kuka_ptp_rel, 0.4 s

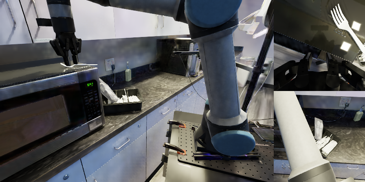R joints -179 -71 60 -79 -90 4, 618 141 389, 0 0 -100, -7 -100 0, 33. Camera 192 589 493, 28 -87 -41, -95 -30 -2

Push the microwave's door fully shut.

PTP_REL {A1 -3.69, A2 1.46, A3 -2.54, A4 0.92, A5 0.04, A6 -22.65}
GRIP(32.5)
